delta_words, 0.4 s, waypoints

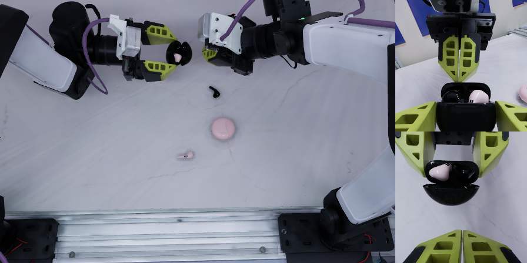R 20 596 436, -77 58 24, 6 -32 95, 2. L -50 589 428, 100 2 -4, -4 27 -96, 50. Camera 706, 0 91 41, 100 0 0

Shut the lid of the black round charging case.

R left 16 down 10 near 4 tipnear 2 ccw 2 tipleft 3 close 2 L close 41
